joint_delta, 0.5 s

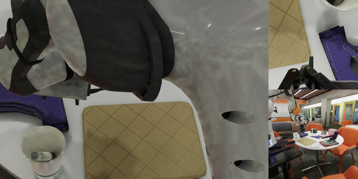R joints 26 43 -1 -110 -1 154 34, 557 270 86, 2 0 -100, 13 99 0, 72. Camera -14 191 871, 60 -9 -79, -5 -100 8

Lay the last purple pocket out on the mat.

R502568458617578435676502
